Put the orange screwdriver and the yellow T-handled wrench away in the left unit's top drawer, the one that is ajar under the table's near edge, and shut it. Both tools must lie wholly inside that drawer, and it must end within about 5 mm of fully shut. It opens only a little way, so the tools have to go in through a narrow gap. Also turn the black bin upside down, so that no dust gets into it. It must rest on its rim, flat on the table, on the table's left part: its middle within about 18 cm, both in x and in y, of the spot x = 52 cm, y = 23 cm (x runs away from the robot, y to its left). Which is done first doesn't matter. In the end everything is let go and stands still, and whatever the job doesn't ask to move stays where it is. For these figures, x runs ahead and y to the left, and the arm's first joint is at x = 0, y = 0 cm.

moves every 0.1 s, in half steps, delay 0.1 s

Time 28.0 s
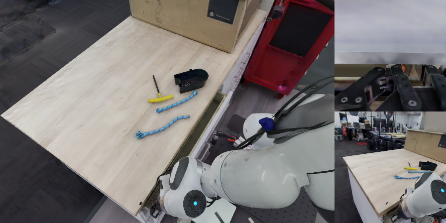C556 R488730297467592520447500415027e567581287

R516402491474498459500e541430691
R518392485473498456500e571454632
R514382490479496465500e582468602
R502376505484494473500e576478589
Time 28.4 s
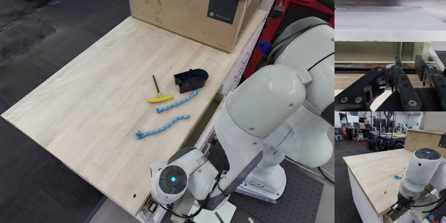C556 R490710296492600506447501415027e573567321

R493406561495484473522
R485448605505472470522
R473466635503472469519
R471468632499478472510
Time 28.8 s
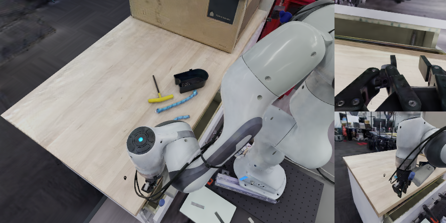C556 R488694315512599505462509408048e579565331

R476482632498480476500
R473486633497480478500
R473488633497482478500
R473488635497484478500
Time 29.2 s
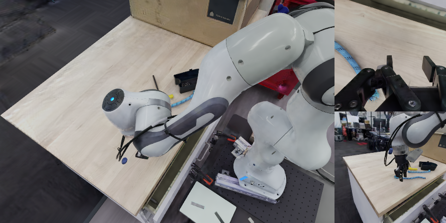C556 R484691339526596506475512404049e571567328

R473492635497482480500
R473492633495482479500
R474494635493484478500
R473496635494484476500e396562518
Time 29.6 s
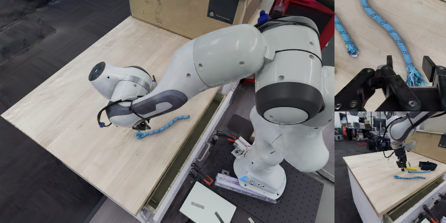C556 R480689368539592508490513401049e554574324

R473504635492482474500e393574536
R474506635491480473500
R477514622489480471500
R480524601487480470500
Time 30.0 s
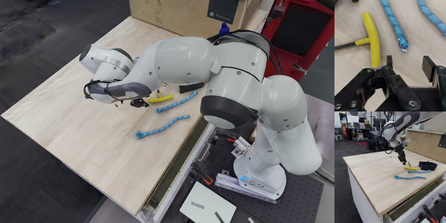C556 R476690396554584509505507400049e535588330

R488532562490486480500
R495534537495492490500
R498518506
R497506501
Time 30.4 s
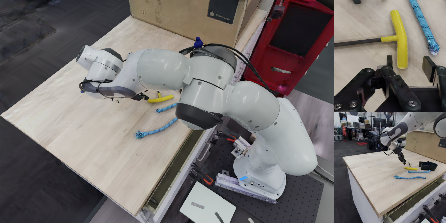C556 R475696408564576509515500401049e523602337

hold
hold
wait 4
R504524499
R511544500500502500500
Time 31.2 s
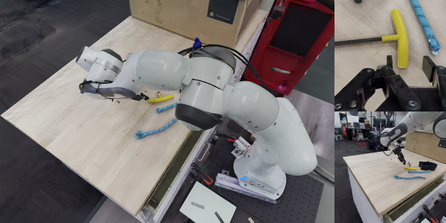C556 R474697408564576510515500401049e523603337

R515558499
R515552501500504500500
R511534500
R508526501
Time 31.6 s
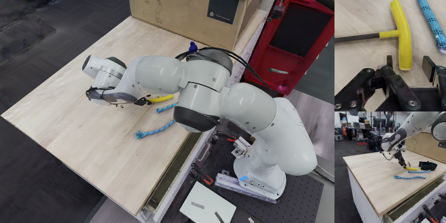C556 R477707408564576509513500401049e522605337

R503512499499500502460
R501504498499500502460
R499500497500500500460
R499498497500500500464
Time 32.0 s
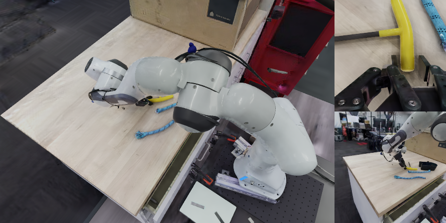C556 R478709409564576509513500401031e521605337

R501500498500500500474
R501500498500500500480
R501500498500500500480
R501500498500500500480
R503472499502504501490
R503446499504506501490
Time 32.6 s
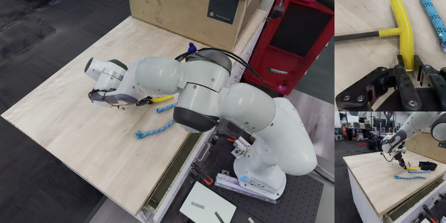C556 R478708408564576509512501401020e523604337

R522430499521532506490
R542440500542558509490
R565460498549572511490
R567464497553574513490
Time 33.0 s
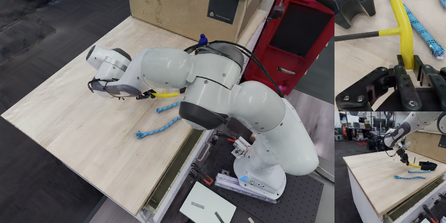C556 R484697409563578506482521404020e527597334

R580466495553576513490
R590466498552576510490e569430480
R603468499550578509490e581428489
R608466501550578509490
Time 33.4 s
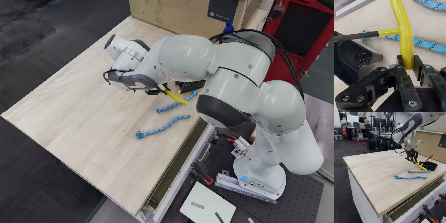C556 R501690409559581501433549444020e538584329

R615466499548578509490
R618468496549578507490
R613466500543572505490
R573482499526544503490
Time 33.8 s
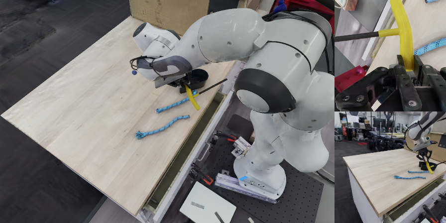C556 R528682409553585497417553517020e559571329

R552494497517532500490e546484502
R544486501522534499490e503498450
R532484499515522501490
R559478502524542504490
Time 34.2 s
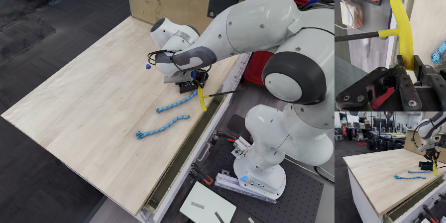C556 R537680409552585495422549539020e568568327

R599478502537572503490
R621474506544582501490
R607482498542582500490
R595486502540584500490
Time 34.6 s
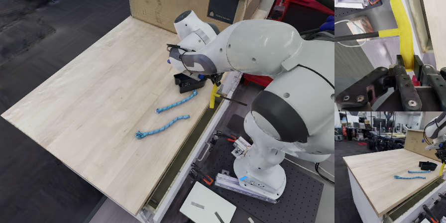C556 R557676409548587492455532583020e562572309

R593486508540584500490e442544456
R576494506537584497490e434546472
R566498505537584497490
R547506504531574496490
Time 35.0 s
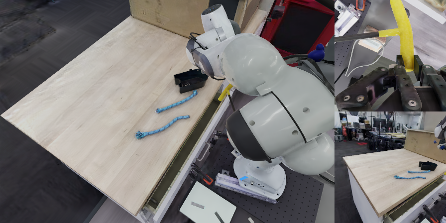C556 R576674409543590489516505599020e552580302

R536510507527564497490
R519520507518546496490
R509524510512530496490
R500516506505512498490
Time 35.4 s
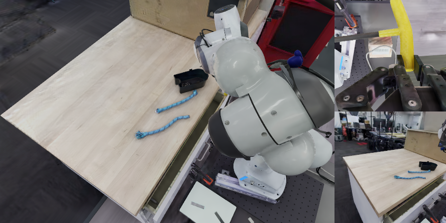C556 R582678409539591486555489583020e545584304

R498502506
R499496504
R499496504
R499498502
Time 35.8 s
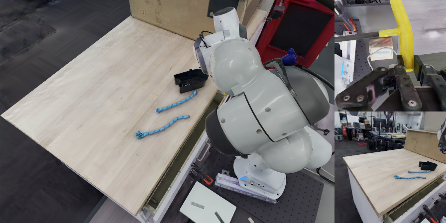C556 R582679410540591486558487581020e544584305

R499498502
R499498502
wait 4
R490522505
R481544512
R477568515
R484574515
R483574513
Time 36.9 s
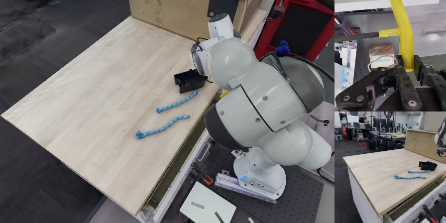C556 R579690412540591486557488581020e543583311

R480572514
R480566514
R479562516
R479558516503500503490
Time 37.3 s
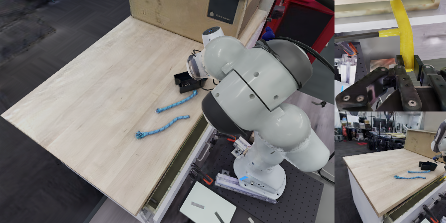C556 R575702414540591486557487581020e542582320

R480556514504500506490
R481552510504502508490
R481552510504502508490e490508535
R480550514508500513490e499502533
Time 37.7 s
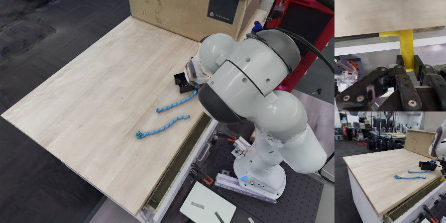C556 R571714417536593488558488580020e541582328

R481550512511498517490
R485544507513500522490
R487538508515500524490
R488530509516500527490
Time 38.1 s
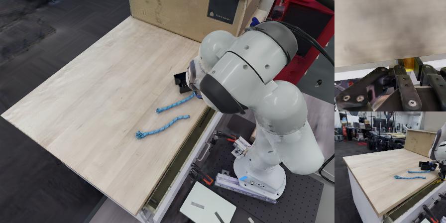C556 R568722419525597496559488580020e543581334

R490526505516500527490
R488522504516500527490
R490518505518500528490
R492514505515500523490
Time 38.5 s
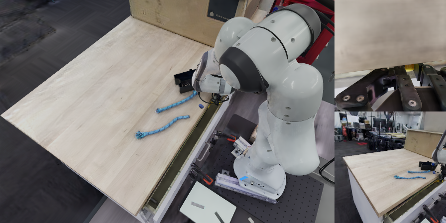C556 R566727420504600508562491578020e556574344

R494510504512500519490
R490510503509498516490
R490510505510498514490
R492508505510500514490
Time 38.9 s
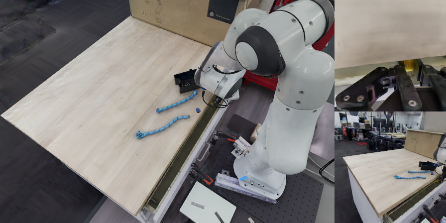C556 R566729420494599514562493578020e563573352

R489510507510500514490
R490512505510500514490
R491512507510500514490
R488522509509500516490
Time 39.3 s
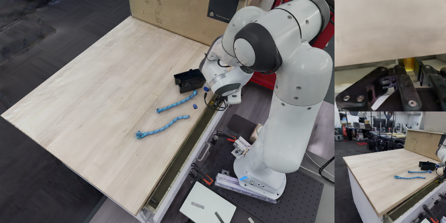C556 R564731421484597520563494577020e563574356

R485534512511500517490
R487536512509500512490
R490528509504500506490
R490510505
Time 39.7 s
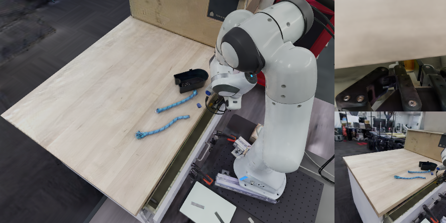C556 R563737422476594526563495577020e558578359

R495502502
hold
hold
hold
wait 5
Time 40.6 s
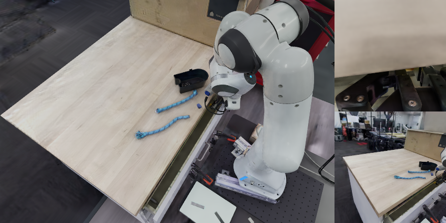C556 R562738423475593526563496577020e556579360

R500500500500500500518
R500500500500500500518
R500500500500500500518
R501500498500500500510
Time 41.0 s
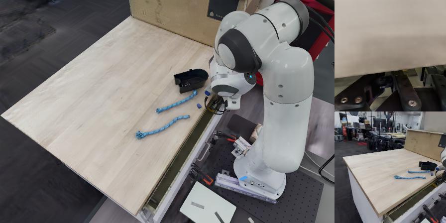C556 R562738423475593526563496577037e558578359

R510470491
R517440483
R523410477
R525406471
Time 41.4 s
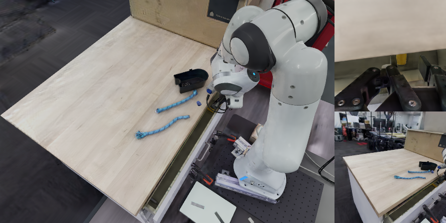C556 R564731421475593526564495577038e566574356

R554434475500492506489
R581458481502484511489
R598520493503482516492
R584558503502480518500
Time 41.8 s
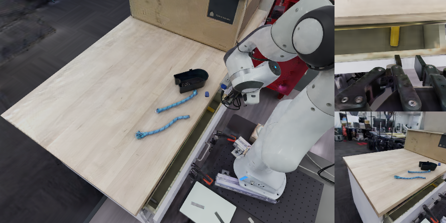C556 R579719416466590526557499582026e588567349

R538580514502488507500
R499574515
R467542516e434532546
R472518520e473516522
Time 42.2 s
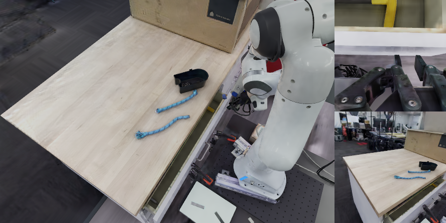C556 R582732418462589524553500585027e575572360

R467500533
R452498534
R438500537
R438500537
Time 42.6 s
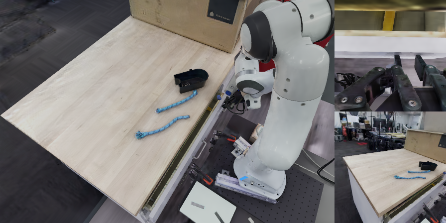C556 R576734423462589524553500585027e570574363

R451500531
R463502525
R474502518
R480502514
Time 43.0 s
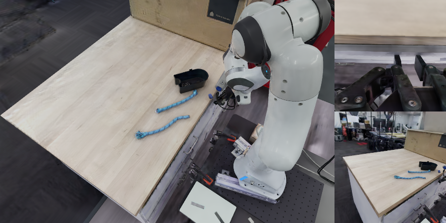C556 R567733428461589524553500585027e566576363

R481502512
R480500514
R481500512
R481498512
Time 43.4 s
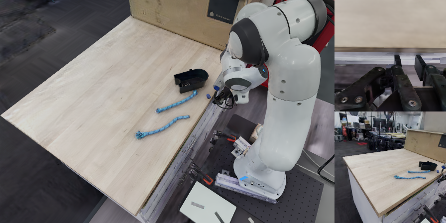C556 R566734429463590524553499585027e564577363

R481498512
R479498511
R479498511
R479496511
R479496511
R479496511
R505482498
R530466481
R542420473
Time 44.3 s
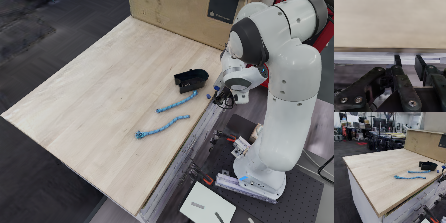C556 R566733429462589524553499585027e568575361

R541390470
R507394488501492498518
R488424491499484496518
R483446494499480491515
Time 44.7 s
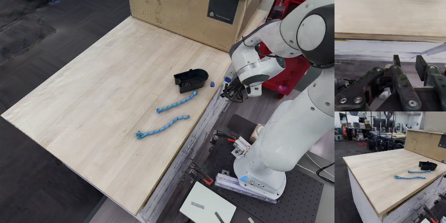C556 R571713425460588525550498587034e597565343

R484438498501480492506
R453412496505464491500
R422400493504448489500
R395404496505442487500
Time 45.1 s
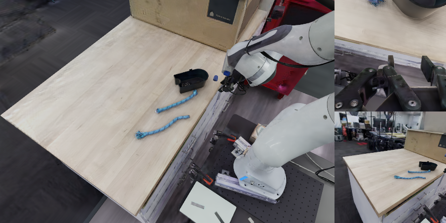C556 R563698425461590518528493596045e607565329

R391414501504442489500
R396444501505440491500
R398466499505438493500
R433510503504458495500
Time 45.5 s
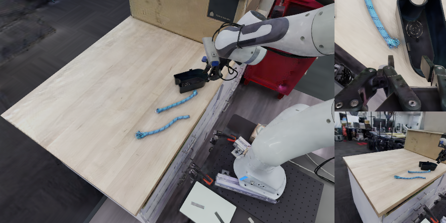C556 R539681425463593504477486596045e605565326

R458530504501480498500
R489528500500492500500
R496508501
hold
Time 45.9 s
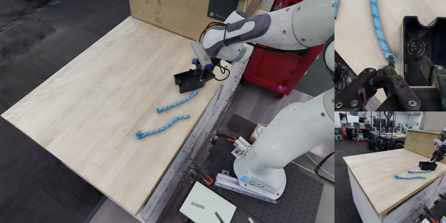C556 R533685425463593502469486594045e600564332

hold
R501504498
R499502497
hold
hold
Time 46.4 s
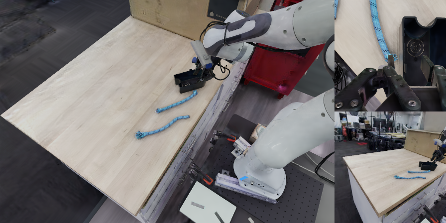C556 R534685425463593501468486594045e600564332

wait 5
R491520501
R483540500
R473554503
R471554504502498501500
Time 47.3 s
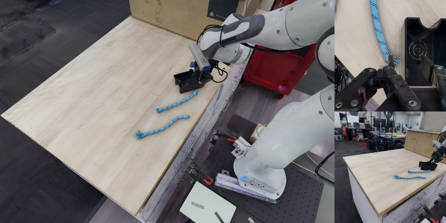C556 R531690425464593501468487594045e596564335

R475546504
R480544503
R486532503
R489522502
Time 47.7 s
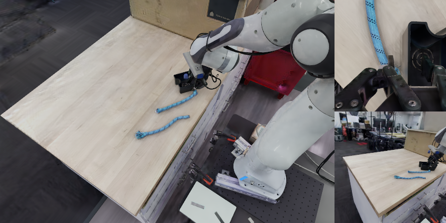C556 R527700425464593500467487594045e588565342

R495510502501500503460
R499504502502500501460
R499500502500500500460
R500500500500500500468
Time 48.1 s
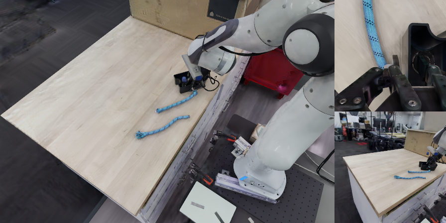C556 R526702425463593501467486594027e585566344

R500500500500500500478
R502500501500500500487
hold
hold
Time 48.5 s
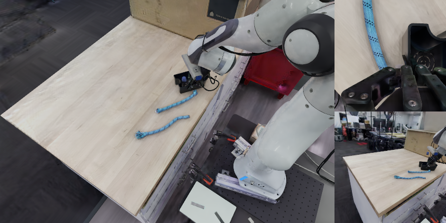C556 R526702426463593501467486594004e586565343

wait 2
R497472497504498495496
R493442495509496493496
R475440482514490484496
R466464471515486476496
R458484470515484469496
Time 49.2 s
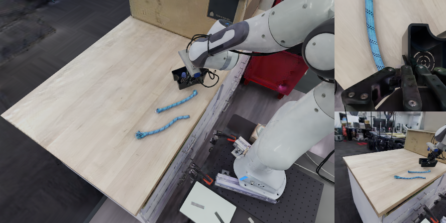C556 R523693423470595505460483590004e591564338

R455476477518484473496
R431474460513478471496
R400476436507472469496
R374482425503470475496
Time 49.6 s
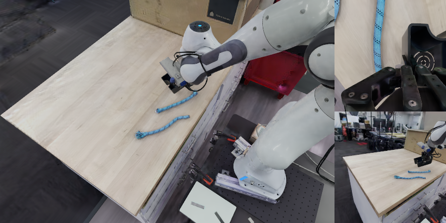C556 R507689413492599512440485578004e587564336

R380488433504472484496
R387496436508474490496
R381496429514474490496
R380500427528472487496
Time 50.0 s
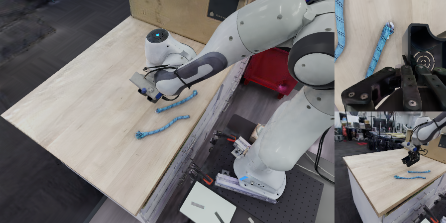C556 R486687400498599515425488565004e577566338

R381502434540472483496
R395508443556476475496
R405508451563480472496
R424510468567486469496
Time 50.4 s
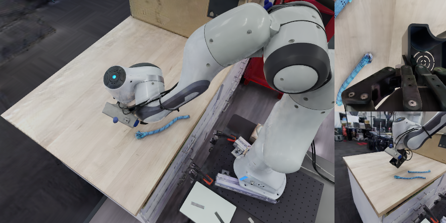C556 R463689386506589545411484543004e561571338

R439510474565488468496
R456512486558492468496
R462516486553496470496
R475522493535500479496
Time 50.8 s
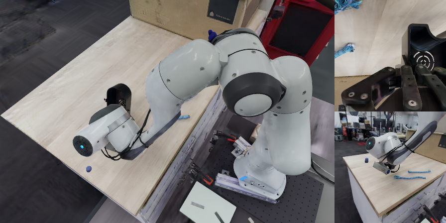C556 R453692380519559579405491529004e539584333

R482530496523500489496e448556492
R493524502508500496496e477526504
R497516503
R494506498
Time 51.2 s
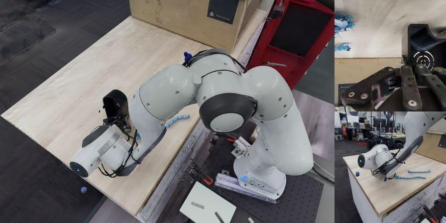C556 R451698380523545586404495528004e529594330

R497506497
R497506497
R497506497
R497506497
R497506497
R497506497
R497506497
R497506497499498502532
R497506497499498502532
